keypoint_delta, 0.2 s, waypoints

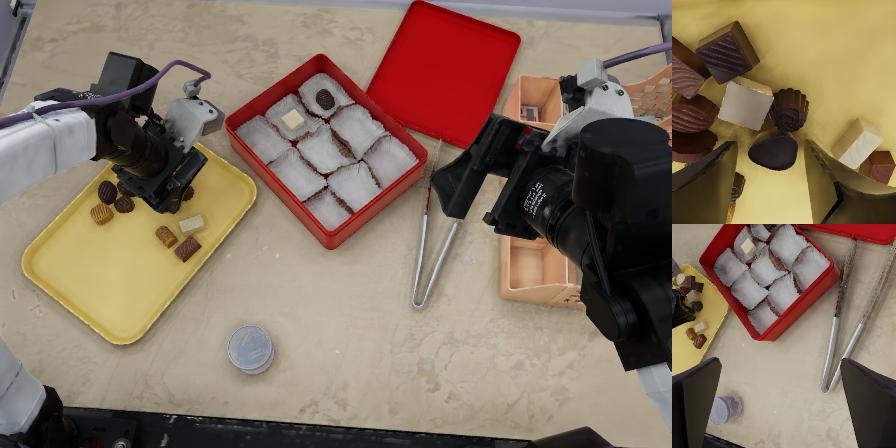R 154 545 274, -28 56 78, 90 43 2, 87. L -249 783 378, 19 96 22, 74 0 -67, 51. Camera 808, 1 92 39, 100 -1 0

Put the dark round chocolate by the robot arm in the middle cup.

R500500500 L500500499501500495494500501
